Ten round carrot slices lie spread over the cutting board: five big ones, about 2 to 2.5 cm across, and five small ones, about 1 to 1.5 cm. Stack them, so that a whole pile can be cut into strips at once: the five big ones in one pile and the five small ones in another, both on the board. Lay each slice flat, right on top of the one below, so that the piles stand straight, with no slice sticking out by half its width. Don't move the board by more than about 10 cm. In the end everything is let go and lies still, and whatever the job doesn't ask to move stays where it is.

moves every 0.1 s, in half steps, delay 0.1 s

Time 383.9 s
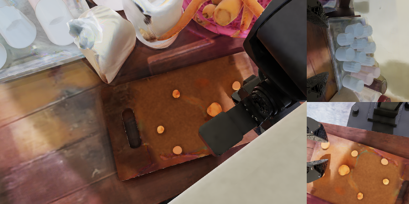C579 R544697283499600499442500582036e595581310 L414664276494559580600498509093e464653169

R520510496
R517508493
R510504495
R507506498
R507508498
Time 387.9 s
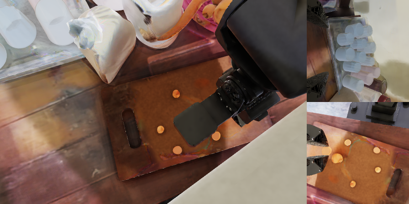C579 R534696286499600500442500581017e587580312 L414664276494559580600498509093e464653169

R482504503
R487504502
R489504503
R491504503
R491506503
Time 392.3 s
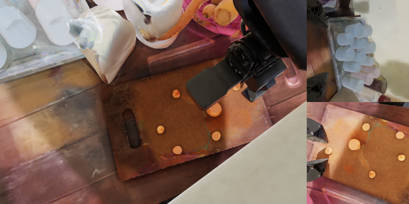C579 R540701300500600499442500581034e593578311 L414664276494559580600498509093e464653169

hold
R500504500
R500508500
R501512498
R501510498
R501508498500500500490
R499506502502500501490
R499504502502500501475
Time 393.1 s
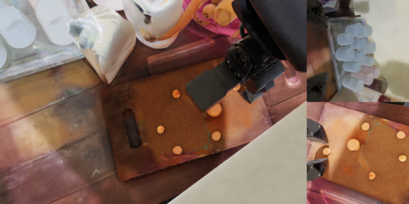C579 R539703300499600499442500581030e592579311 L414664276494559580600498509093e464653169

R502502501500500500480
R502500501500500500487
hold
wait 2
R502480501500500500504
R500460500
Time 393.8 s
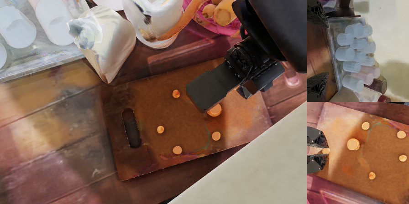C579 R540703300499600500442500581011e592579311 L414664276494559580600498509093e464653169

R481454486
R465458470
R450476453
R444492445
R448500446
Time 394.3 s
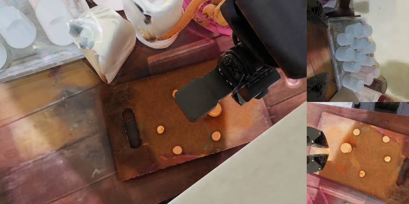C579 R534695293500600500443500582011e588577311 L414664276494559580600498509093e464653169

R447500448
R448500446
R450500447e432516498
R450500447e430510495
R452500453
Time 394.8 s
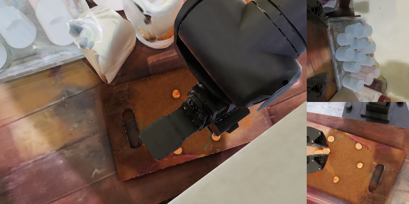C579 R522695280500600500442500582011e573584312 L414664276494559580600498509093e464653169

R457500457
R470500470
R476504476
R479510479
R483512480
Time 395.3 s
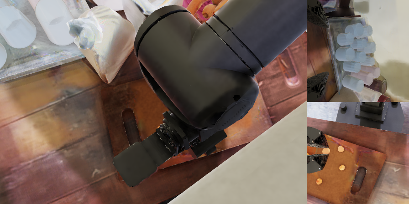C579 R514696272499600500442499581011e562587310 L414664276494559580600498509093e464653169

R486508483
R488506486
R491504489
R492506491
R492508491
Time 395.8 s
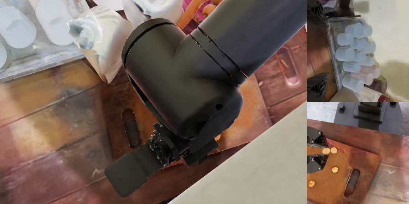C579 R512698270499600500442500581011e558589309 L414664276494559580600498509093e464653169

R494510492
R494510492
R495508494
R495504496
hold
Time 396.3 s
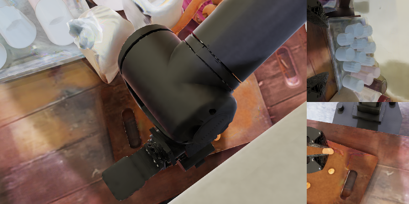C579 R511700268500600500442500581011e556590308 L414664276494559580600498509093e464653169

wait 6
R500504500
R500508500
R500512500
R503508499
R503506499
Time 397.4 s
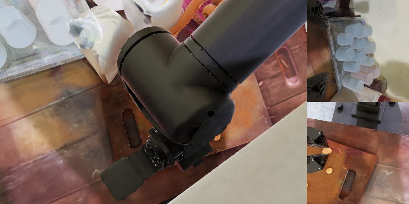C579 R510701268499600500442499581011e556591308 L414664276494559580600498509093e464653169

R503508499
R502506501500500500515
R503504499500500500515
R503500499500500500512e504510499
R504500499500500500505
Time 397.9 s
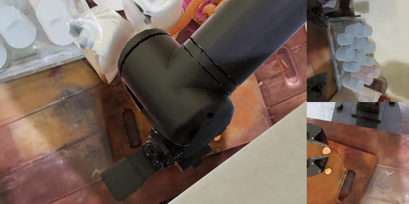C579 R510702268499600500442499581021e556592308 L414664276494559580600498509093e464653169

hold
hold
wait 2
R499488502
R499476502
R518474508500490500500
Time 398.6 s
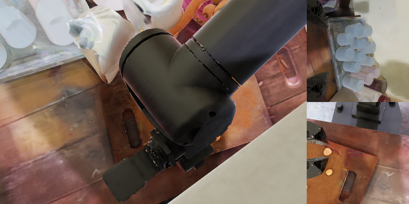C579 R511701268499600500442500581025e557592309 L414664276494559580600498509093e464653169

R541480517500480500500
R556490522501478498500
R555496519501482498500
R548500515500486500500
R531500510500492500500
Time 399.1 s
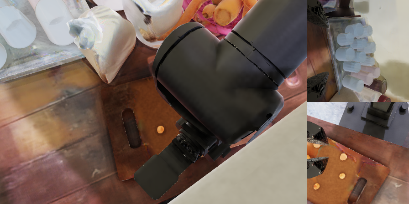C579 R520698272499600500430499572025e565587311 L414664276494559580600498509093e464653169

R525504508501492498500
R521508507500490500500
R525508506500490500500
R522506505499492497500
R515506505499494497500
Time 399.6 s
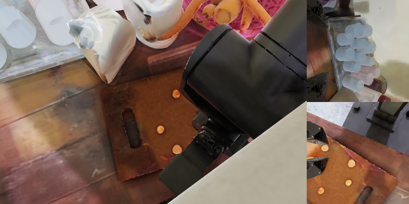C579 R526699274499600500425499566025e570583312 L414664276494559580600498509093e464653169

R511504505500496500500
R511506504
R510506501
R508508500
R508508500
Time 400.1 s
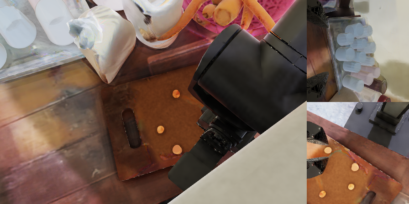C579 R529700275499600500423500564025e572582312 L414664276494559580600498509093e464653169

R504506499
R503504499
hold
hold
R501506498
R501510498
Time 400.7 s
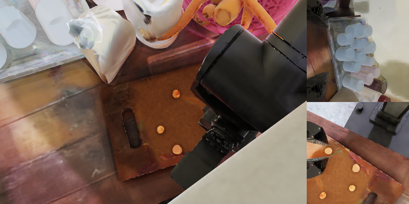C579 R529701275499600500423500564025e572583312 L414664276494559580600498509093e464653169

R501512498
R500510500
R500508500
R500506500
R501504498500500500483
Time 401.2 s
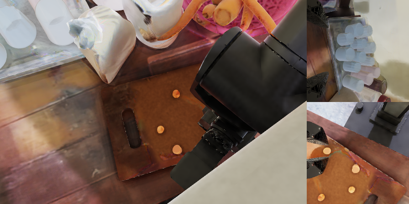C579 R529703275499600499423500564025e572584312 L414664276494559580600498509093e464653169

R501502498500500500483
R501502498500500500487
hold
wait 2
R500484500
R500468500
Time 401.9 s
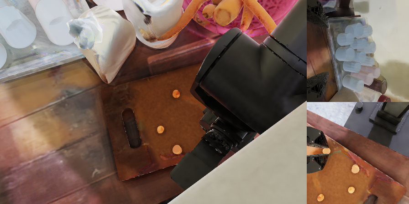C579 R529703275499600499423500564011e571584312 L414664276494559580600498509093e464653169

R476462495500510500500
R455466488500520500500
R437480480501520503500
R441494480499516502500
R450500480497514501500
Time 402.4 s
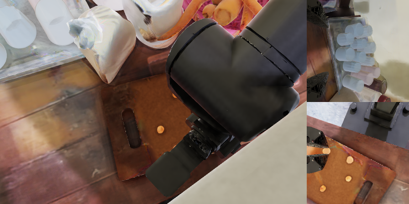C579 R522697273500600500431500573011e567585311 L414664276494559580600498509093e464653169

R468500490499510502500
R475502492499508502500e475500494
R479504493500510500500e475500494
R480504498503510499500
R482504497500508500500
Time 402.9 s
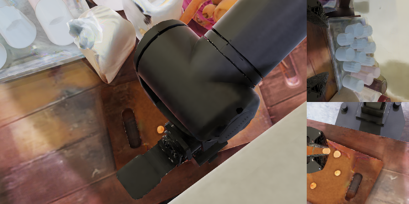C579 R515697270499600500439500579011e560588310 L414664276494559580600498509093e464653169

R485504493500506500500
R487502496500506500500
R489504495
R490506499
R490506497
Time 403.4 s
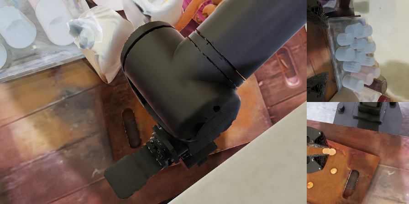C579 R512699269500600500442500581011e557590309 L414664276494559580600498509093e464653169

R492506498
R497504497
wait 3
R498504499
R498508499
R500510500
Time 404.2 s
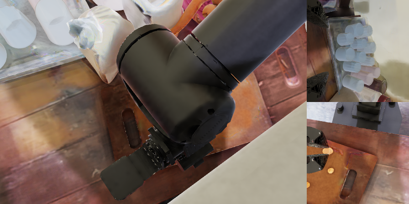C579 R511700268499600500442500582011e556591308 L414664276494559580600498509093e464653169

R501506498500500500516
R501502498500500500516
R500500500500500500513
R500500500500500500505
hold
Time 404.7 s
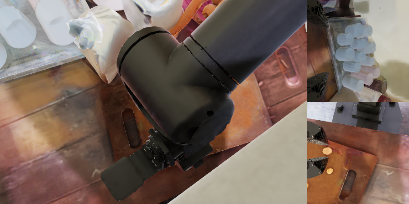C579 R511701268499600500442500581025e556591308 L414664276494559580600498509093e464653169

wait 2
R500488500
R500476500
R497474524500504500500
R497480549501510503500
R496488572501514503500
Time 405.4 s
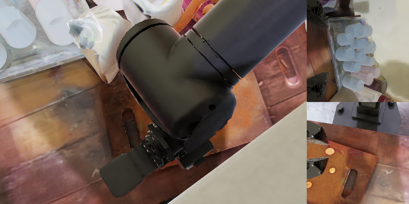C579 R511698270500600499444501583026e557589309 L414664276494559580600498509093e464653169

R497494577502514501500
R497496551502508501500
R499498544502506501500
R500498548500508500500
R500498554502508501500
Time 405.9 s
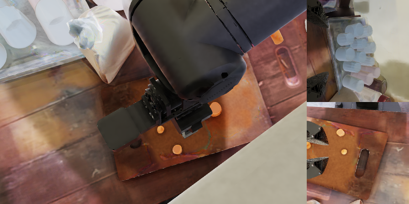C579 R510697284499600499451500587026e564586311 L414664276494559580600498509093e464653169

R499504544502508501500
R501510532500508500500
R500512527500506500500
R500510519500504500500
R502508515500504500500
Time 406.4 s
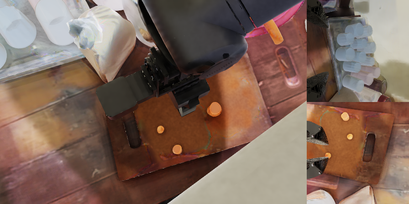C579 R510698292499600500456500590026e566585311 L414664276494559580600498509093e464653169

R501506511
R502506507
R500508506
R502510507
R502510507
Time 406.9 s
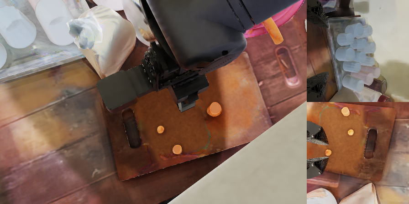C579 R510700294499600500457500590026e567586311 L414664276494559580600498509093e464653169

R501510504
R501506504
hold
hold
hold
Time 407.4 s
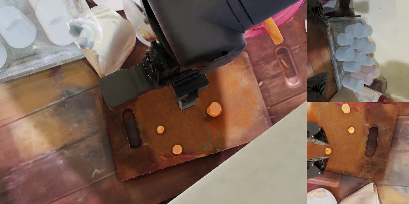C579 R510701295499600499457500590026e567587311 L414664276494559580600498509093e464653169

R500504500
R500508500
R500512500
R500510500
R501506498
R500504500
R500504500500500500483
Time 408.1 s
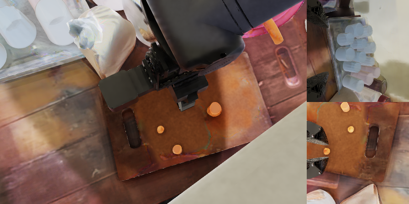C579 R510703295499600499457500590026e566588311 L414664276494559580600498509093e464653169

R500502500501500498483e503514499
R500500500501500498487e503514499
R497500497
hold
hold
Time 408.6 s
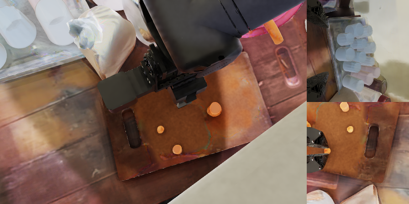C579 R510704295499600500457500590010e566589311 L414664276494559580600498509093e464653169

hold
R501480503
R498460499
R496454478
R496460459
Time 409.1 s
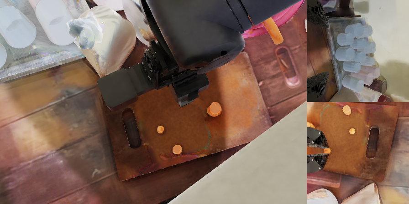C579 R511699295500600500458500591010e567588311 L414664276494559580600498509093e464653169

R499478437
R497494428
R500502448e482498497
R499500456e480490498
R503498463
